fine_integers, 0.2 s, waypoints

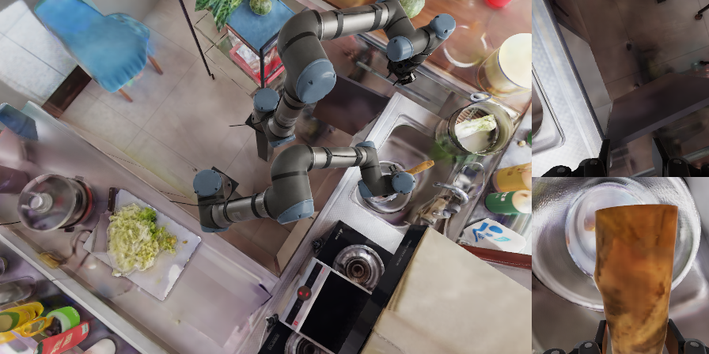R 698 297 740, 23 39 -89, -85 53 1, 52. L 410 610 887, 0 0 -100, -94 34 0, 40. Camera 281 -199 1888, -9 13 -99, 83 56 0
69825,29681,74034,-13157,23730,3269,5203,41032,60964,88716,17983,-25682,15,3964

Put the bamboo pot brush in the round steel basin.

71064,30191,71940,-13142,23734,3251,1210,41026,60945,88699,17982,-25695,-4,3980
